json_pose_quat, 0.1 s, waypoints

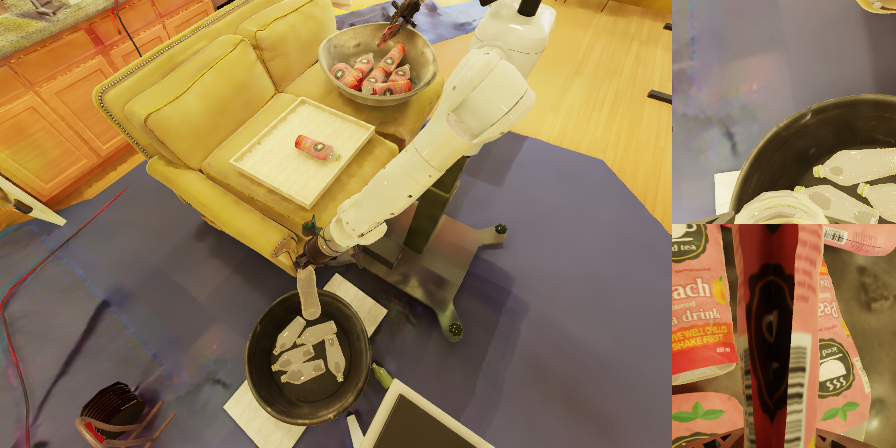R 484 -469 394, 44 32 -84, 90 -19 40, 18. L 224 685 326, 47 24 -85, -23 -89 -38, 29. Camera -50 938 1127, 28 -44 -85, -86 -50 -2
{"right": {"position": [0.484, -0.469, 0.394], "rotation": [0.028, 0.718, 0.636, 0.281], "gripper": 0.018}, "left": {"position": [0.224, 0.685, 0.326], "rotation": [0.165, -0.948, 0.159, -0.222], "gripper": 0.029}}

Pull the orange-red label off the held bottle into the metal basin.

{"right": {"position": [0.484, -0.487, 0.385], "rotation": [0.026, 0.719, 0.635, 0.283], "gripper": 0.006}, "left": {"position": [0.210, 0.694, 0.313], "rotation": [0.149, -0.951, 0.159, -0.221], "gripper": 0.019}}
